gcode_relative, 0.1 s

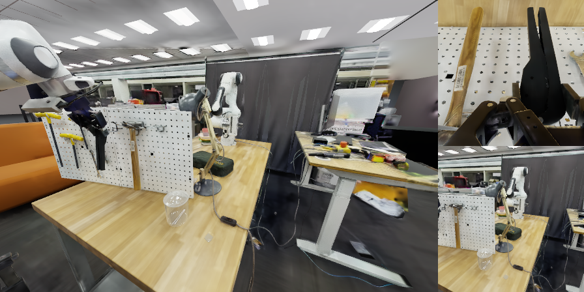R 499 282 314, 40 6 -91, -27 96 -5, 49. Camera 244 -422 451, 83 46 -30, 49 -87 2

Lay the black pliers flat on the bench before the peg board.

G91 G1 X-6.3 Y-2.0 Z0.7 A-0.6 B2.3 C0.1 S9.0
